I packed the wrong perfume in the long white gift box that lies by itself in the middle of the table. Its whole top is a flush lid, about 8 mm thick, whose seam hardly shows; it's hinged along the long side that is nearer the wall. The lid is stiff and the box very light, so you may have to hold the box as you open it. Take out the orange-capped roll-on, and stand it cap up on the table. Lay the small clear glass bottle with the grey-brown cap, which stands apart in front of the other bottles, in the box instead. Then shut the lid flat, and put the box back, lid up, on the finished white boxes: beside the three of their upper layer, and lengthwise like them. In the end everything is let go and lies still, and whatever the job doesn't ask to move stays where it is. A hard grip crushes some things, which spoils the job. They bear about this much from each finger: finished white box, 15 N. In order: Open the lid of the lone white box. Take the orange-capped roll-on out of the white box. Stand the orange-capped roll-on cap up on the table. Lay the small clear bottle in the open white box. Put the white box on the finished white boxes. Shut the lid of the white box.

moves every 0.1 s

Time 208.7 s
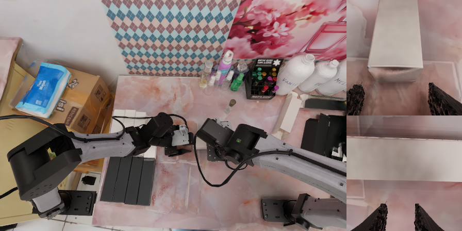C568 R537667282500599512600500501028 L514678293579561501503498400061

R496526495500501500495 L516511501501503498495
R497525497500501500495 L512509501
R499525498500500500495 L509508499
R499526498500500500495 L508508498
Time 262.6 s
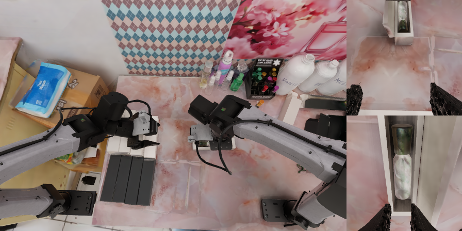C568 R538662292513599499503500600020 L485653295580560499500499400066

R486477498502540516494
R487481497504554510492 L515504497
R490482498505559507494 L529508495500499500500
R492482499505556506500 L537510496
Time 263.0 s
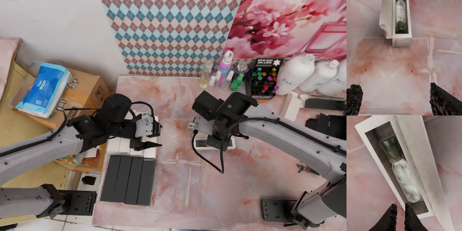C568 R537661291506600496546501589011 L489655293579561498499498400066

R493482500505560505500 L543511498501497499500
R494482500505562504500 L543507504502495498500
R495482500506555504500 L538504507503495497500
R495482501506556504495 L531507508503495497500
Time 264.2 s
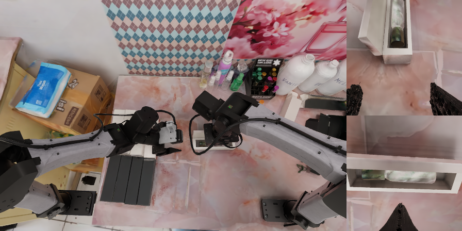C568 R536661291503600496600497504000 L504666291579561500502498400066

R496483502505503504500 L510508503
R497488501503501503500 L509508502
R497493501 L508506502
R498497501 L507504501
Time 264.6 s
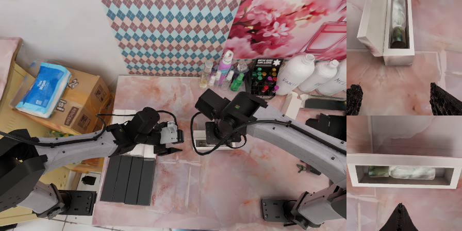C568 R535657291500600499600500502000 L505668292580561500501498400066

R498499500 L506503501
R498499501 L506503500
R498499501 L505504500
R499499501 L505504500
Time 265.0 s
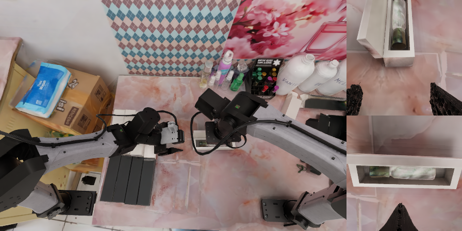C568 R535657291500600500600500502000 L506668292580560500501499400066

R499499501 L504503501
L503501501
L502499502
L502499501
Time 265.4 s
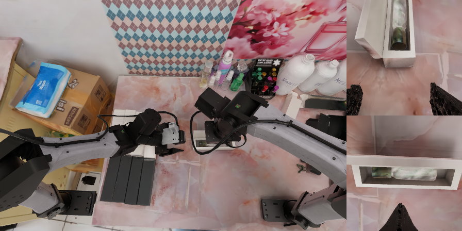C568 R535656291499600500600501502000 L506669292580560501502499400066

R501502499
R501502499
R501502499
R501502499
R501502499
R501502499
R501502499
R501502499
R501501499
R501502499
R501502499
R501502499
R501502499
R501501499
R501501499
R501503512501500499508 L508507499
R501505525 L516514499500501499500
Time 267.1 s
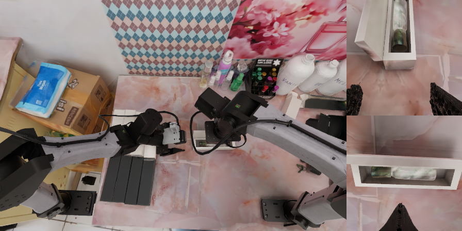C568 R535657292500600500600500503000 L508670292580560501502499400066

R499507534502500500500 L521519499
R501507540503501500500 L521518500
R501509533504500500500 L519512502501500498495
R499511527504499500500 L517508504502499497495
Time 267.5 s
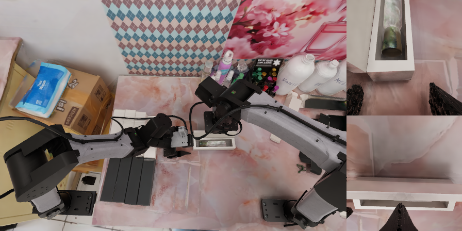C568 R535660300500600499600500502000 L514677291579561499500498400063

R498516519504499500500 L514507504501499497495
R497518516505500501500 L512509503501499498495
R497514515505500501500 L509505503501499498495
R500511511504501501500 L505501503501499498495
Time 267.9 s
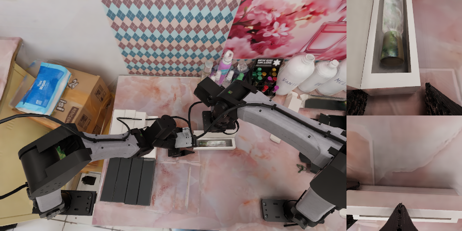C568 R534663303499600500600501503000 L518680291580559499500499400056

R501508510504501500500 L502499502501499499495
R502508508503501499500 L501499502500499499495
R503507508503501499500 L500500502500499500495
R503507508503501499500 L500500502500499500495
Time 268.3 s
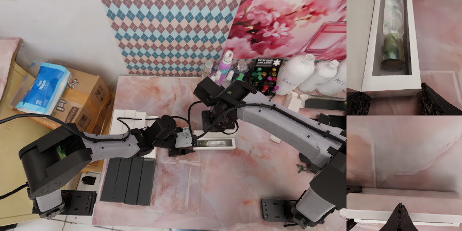C568 R534663303499600501600501503000 L518679291581559499500499400048

R503506507
R502504505
R501503503
hold
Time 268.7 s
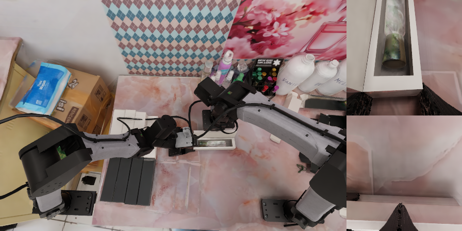C568 R534665305500600503600500502000 L518679291581559500500499400047

hold
L500500500500500500495
L500500500500500500495
L500500500500500500495
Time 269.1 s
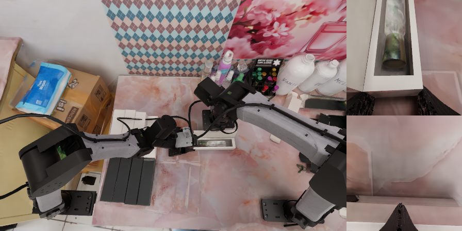C568 R534665305500600504600500502000 L518679291581559500500499400042

L500500500500500500495
L500500500500500500495
L500500500500500500495
L500500500500500500508
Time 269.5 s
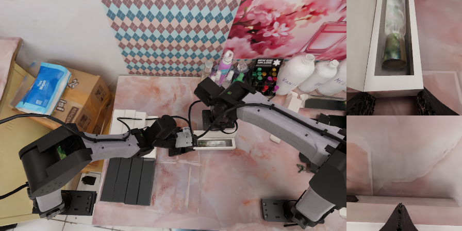C568 R534665305500600504600500502000 L518679291581559500500499400041

R501499491
R501498483
R500497476
R497491475
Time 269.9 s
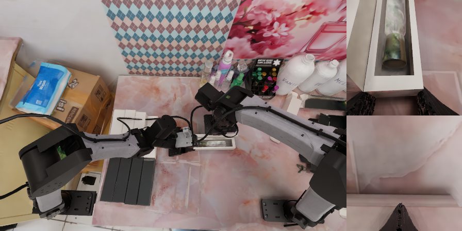C568 R538669301504600499600496502000 L518679291581559500500499400041

R492486475503501504500
R490484477505501505500
R491489478504501505500
R492494479503501505500
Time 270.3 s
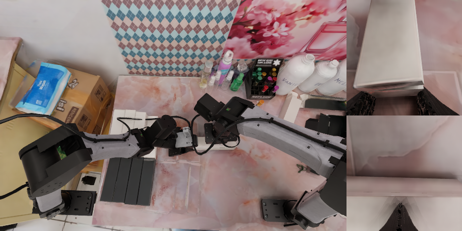C568 R537670293504600500600496503000 L518679291581559500500499400041

R492497484503502505500
R491498489503502505500
R491501491503502505500
R491505491502501504500
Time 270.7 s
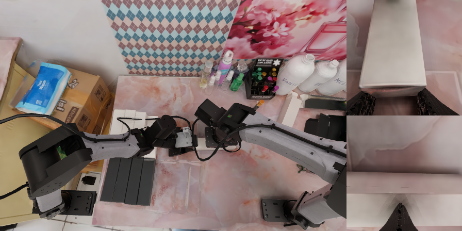C568 R538671292503600503600497502000 L518679291581559500500499400041

R491505491501501504500
R491505491499500503500
R491505491498500503500
R492505490498500502500
R492505490
R492505490
R492494489498500502500
R492486488498500502500
R491480489498500503500
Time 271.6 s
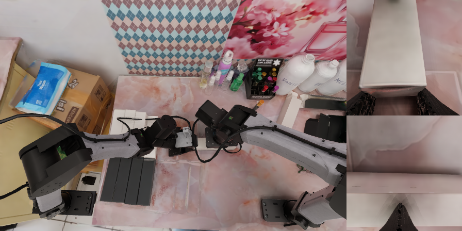C568 R538671292503600504600497502000 L518679291581559500500499400041

R491479489498500503500
R491475490499500503500
R490472492500501504500
R490470492500501504500
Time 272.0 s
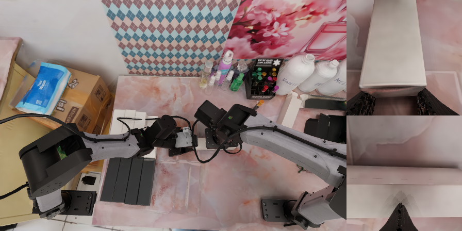C568 R538669290504600503600496502000 L518679291581559500500499400041

R491470492500501504500
R492470492500501505500
R492470492501501505500
R492469492501500505500
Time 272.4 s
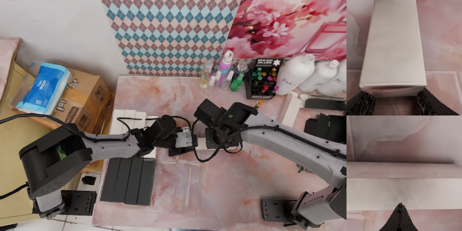C568 R538667290505600502600495502000 L518679291581559500500499400041

R491469493501500505500
R490472494501500506500
R491475494501500505500
R492477493501500505500
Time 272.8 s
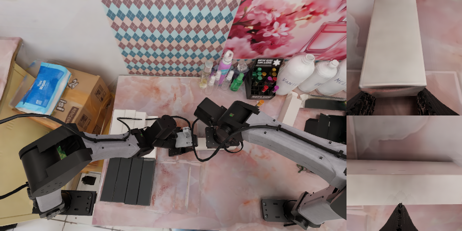C568 R538665290505600502600495502000 L518679291581559500500499400041

R491477494502500506500
R491477494502500506500
R491480495502501505500
R495487497501501503500
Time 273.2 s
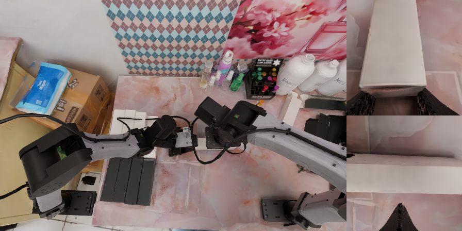C568 R535660289500600504600500503000 L518679291581559500500499400041

R498497498
R501502498
R501502499
R500502500
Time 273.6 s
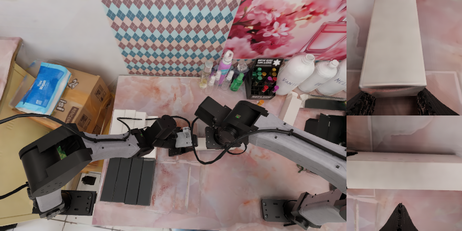C568 R535659288500600503600500502000 L518679291581559500500499400041

R500502500
R500502500
R500502500
R500502500
hold
hold
R500502500
R500502500
hold
R501502501
R501502501
R501502501
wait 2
R504486499 L499488500
R508470498 L499475500
R520464494 L496467499500495500500
R531462491 L492460498500490500500
R534468489 L492460497501490498500
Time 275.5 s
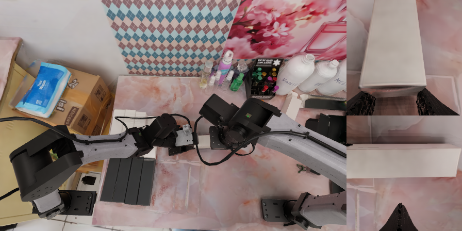C568 R538651287499600504600501502000 L518673292580559504506499400041

R541474487 L487465493501486499500
R545481485498499498500 L481474492500483500500
R541485486497499498500 L480480493499483501500
R528488490 L479476495500479500500
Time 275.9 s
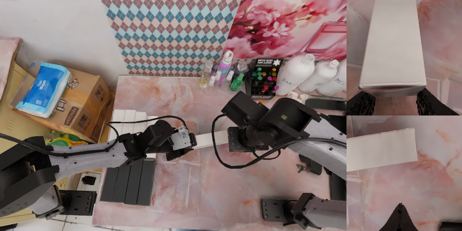C568 R549645284499600505600501500000 L514667290579560516520499402041

R516493493499498499500 L478473498500475499500
R509498494498497499500 L474474496500472499500
R508499495 L473475497501470499500
R507497496 L470482499501469500500
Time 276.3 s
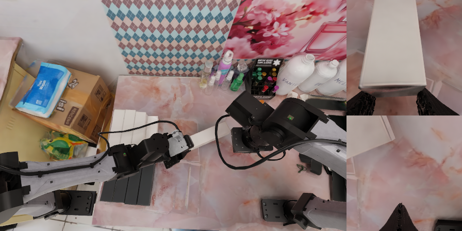C568 R551644283499600504600500501000 L510660287573559533541499409041

R507497497 L468487501501468500500
R506497497 L466493502501467500500
R504498498 L465495503501466500500
R502499498 L464495503501466500500
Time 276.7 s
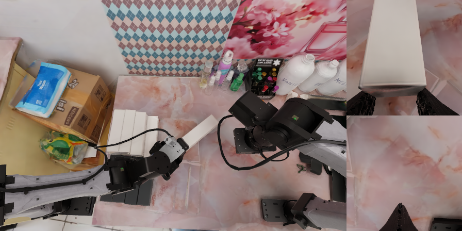C568 R552644282500600503600500503000 L504660284561560551565500424041

L463494503502466500500
L462492503503466500500
L463489503503466499500
L466486503504465498500
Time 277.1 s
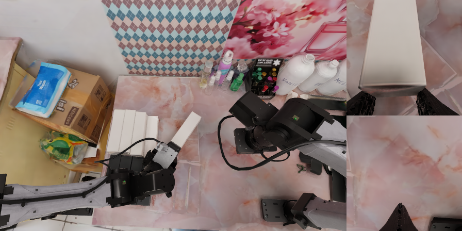C568 R553643282500600503600500503000 L496661282543562566584500445041

L467485503504465498500
L465490502504465500500
L460498502504466503500
L456503501504468506500
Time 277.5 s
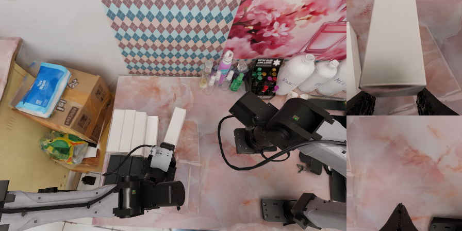C568 R553644282500600503600500503000 L492658281524561575596495473041

L456503501505471507500
L462500502506478507500
L468500503506485507500
L473500504507491507500
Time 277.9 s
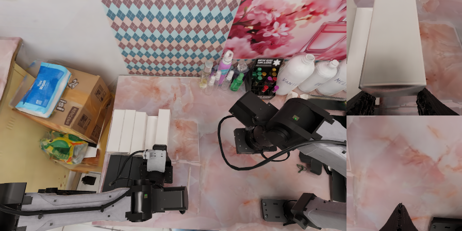C568 R553644282500600503600500503000 L487661280509562578600495493041

L478501504507495507500
L482502503507497507500
L481504503506498508500
L481506502506498509500
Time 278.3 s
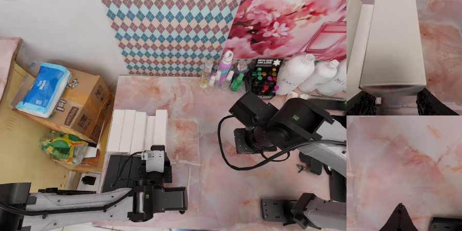C568 R553644282500600503600500503000 L486662280507562578600493496041

L481505503506499509500
L481503503506499509500
L481501503506499509500
L482500503507499508500
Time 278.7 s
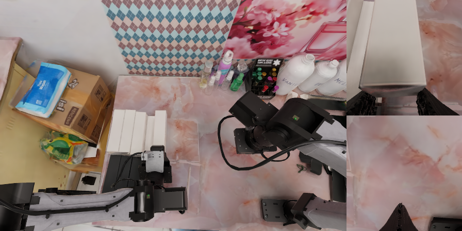C568 R553644282500600503600500503000 L485663280507562578600493497041

L482500503507500509500
L482499503507500509500
L484499503505500508500
L488498503504500506500
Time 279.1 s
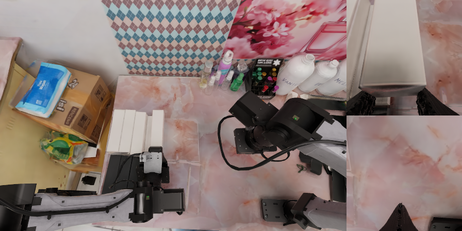C568 R553644282500600503600500503000 L483664281504559580600498497041

L492498502502500505500
L495499501501500503500
L498499500
hold
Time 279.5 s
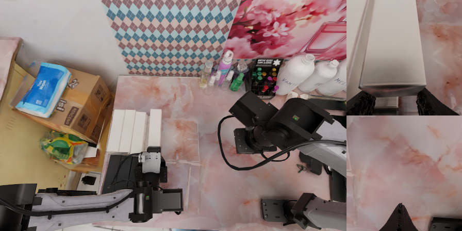C568 R553644282500600503600500503000 L481663281501558582600501497041

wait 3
L498503499
L495506497500501500500
L491509496
L492509495500502498500
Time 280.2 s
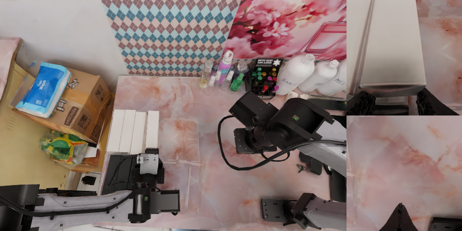C568 R553644282500600503600500503000 L477666280499558581600506496041

L497507496500501495500
L501505498500501494500
L505504499500501492500
L505507499499500493500
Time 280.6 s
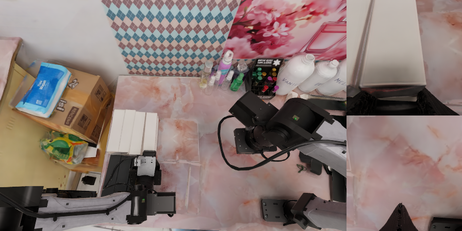C568 R553644282500600503600500503000 L475669280501556583600506495041

L504506499498500494500
L504506499497500496500
L503506499497500496500
L503506499497500497500
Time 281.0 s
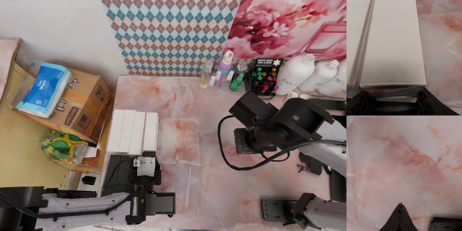C568 R553644282500600503600500503000 L476669280502555583600504495041

L504505499496500497514
L504504498496500497508
L504504498496500497500
L503502498497500498500
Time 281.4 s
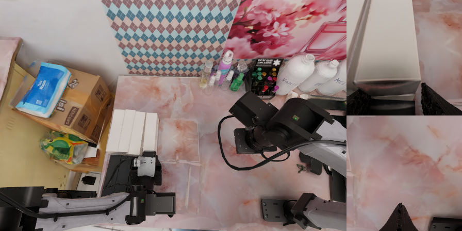C568 R553644282500600503600500503000 L476670279503556582600502495049

L502502499
L502501499
L502499492
L502497485
L501487479
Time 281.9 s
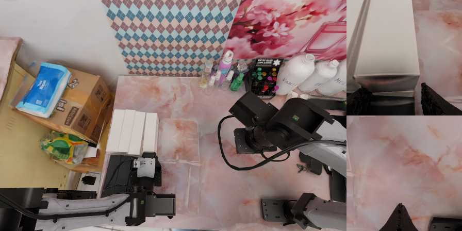C568 R553644282500600503600500503000 L476670278503557582600502495049

L502478475
L503460476499499500505
L501446479500498500505
L496455486
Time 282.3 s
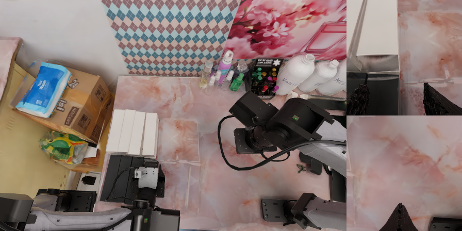C568 R553644282500600503600500503000 L480661270506558581600500493053

L492470494
L488485499500498503500
L492491500500498503500
L495491500
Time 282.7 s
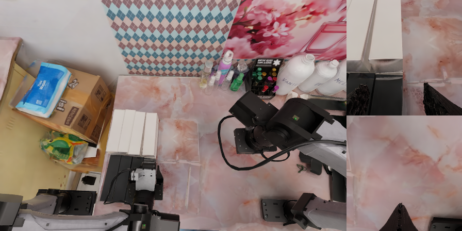C568 R553644282500600503600500503000 L478657269504558582600501495053

L497491500
L499491500
L500493500
L500495500
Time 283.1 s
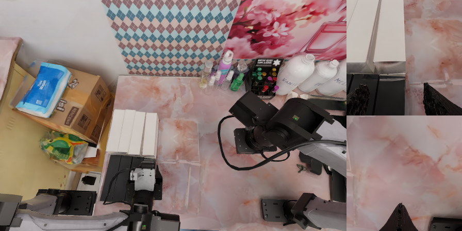C568 R553644282500600503600500503000 L478655269502558582600502496053

L500497500
hold
hold
hold
